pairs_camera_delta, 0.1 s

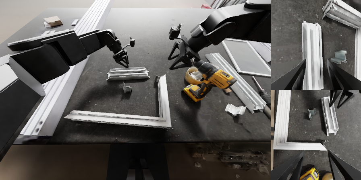R 158 -120 377, -49 40 77, 7 -87 49, 58. L -52 -161 536, 48 65 58, 3 65 -76, 51. Base. Camera 481, 0 -50 -87

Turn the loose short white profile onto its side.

R: position x=+0 y=+0 z=+0 rotation rx=-0.1 ry=+0.0 rz=+0.0 grip=+2 | L: position x=-9 y=-10 z=+22 rotation rx=-1.4 ry=-1.3 rz=-0.9 grip=-1 | base forward=+0 left=+0 turn_left=+0.0
